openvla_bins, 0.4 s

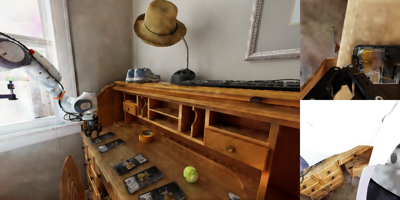R -410 281 904, 0 98 19, 63 -15 76, 46. Camera 638, 0 -98 -19

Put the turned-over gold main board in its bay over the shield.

128 128 128 128 128 128 16
